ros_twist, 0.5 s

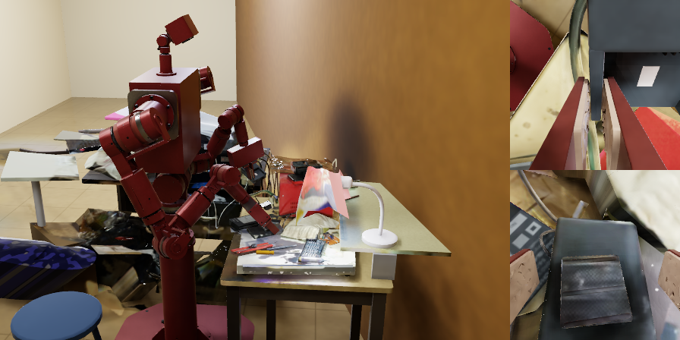R 357 -84 68, 57 29 -77, 45 -89 0, 74. L 251 286 110, 18 16 -97, 76 60 24, 6. Camera 476 -1777 890, -9 93 -34, 99 10 0

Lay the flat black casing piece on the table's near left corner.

right_twist: {linear: {x: 0.000, y: 0.000, z: -0.014}, angular: {x: 0.00, y: 0.00, z: 0.00}}
right_gripper: {position: 0.020}
left_twist: {linear: {x: 0.000, y: 0.000, z: 0.000}, angular: {x: 0.00, y: 0.00, z: 0.00}}
left_gripper: {position: 0.000}
